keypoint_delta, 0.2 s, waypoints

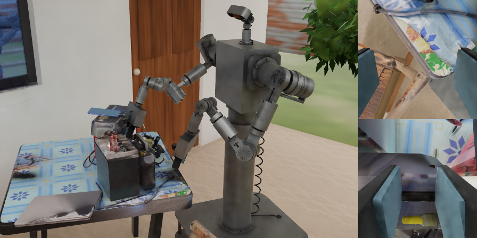R -253 765 1881, -35 92 -16, -40 1 92, 25. L -1 773 1570, -32 94 11, 35 1 94, 57. Camera 956, 0 34 94, 100 0 0

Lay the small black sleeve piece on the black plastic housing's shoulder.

R499502500505501490495501513 L500500500502500504498500496
